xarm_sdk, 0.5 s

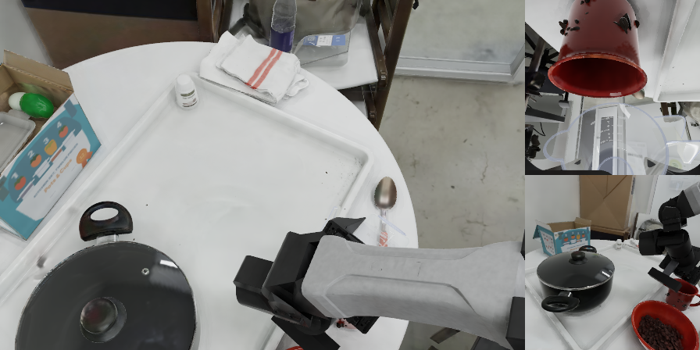R 265 -115 164, -16 -74 -66, 98 -20 -2, 69. Camera 268 206 776, 27 -45 -85, -85 -52 0
arm.set_servo_cartesian([264.6, -115.3, 164.3, -178.6, 48.8, 79.5])
arm.set_gripper_position(796)

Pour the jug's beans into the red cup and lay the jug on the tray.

arm.set_servo_cartesian([349.8, -137.7, 131.3, -179.1, 19.7, 67.7])
arm.set_gripper_position(511)
